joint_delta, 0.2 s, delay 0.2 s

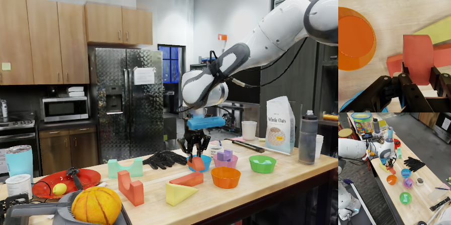R joints 4 1 0 -127 -1 127 23, 522 36 117, -3 -1 -100, 32 95 -2, 31. Camera -79 663 440, 76 -63 -15, -64 -77 -2

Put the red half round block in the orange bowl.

R467430466403498548438469
